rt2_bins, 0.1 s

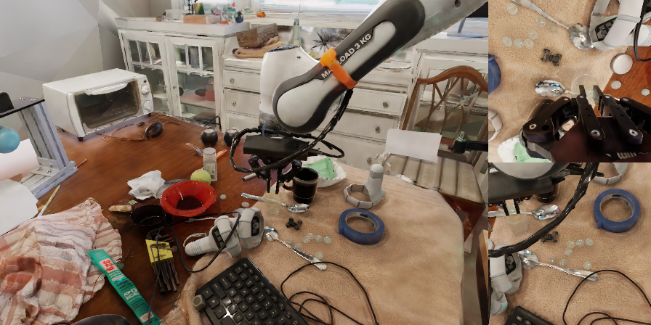R 612 -16 93, 0 1 -100, 95 30 0, 18. Camera 362 541 538, 45 -73 -52, -85 -52 0

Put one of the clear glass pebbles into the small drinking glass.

0 128 128 126 128 128 128 255
